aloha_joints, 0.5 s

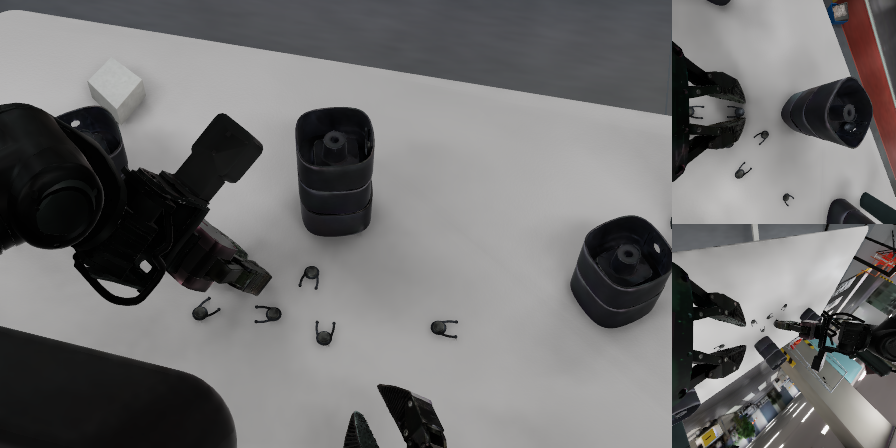R joints -7 -63 65 -128 2 18 -31, 363 -90 105, 82 50 -29, 54 -49 68, 34. L joints -48 31 -57 -86 68 58 22, 535 83 13, 44 -26 -86, -52 -85 -1, 27. Camera -13 -144 951, 55 13 -83, 23 -97 0
[-0.831, 0.538, -1.000, -1.499, 1.186, 1.008, 0.379, 0.28, -0.123, -1.099, 1.134, -2.230, 0.038, 0.317, -0.541, 0.36]

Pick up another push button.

[-0.831, 0.539, -1.002, -1.499, 1.183, 1.008, 0.375, 0.28, -0.123, -1.099, 1.134, -2.230, 0.038, 0.317, -0.541, 0.36]
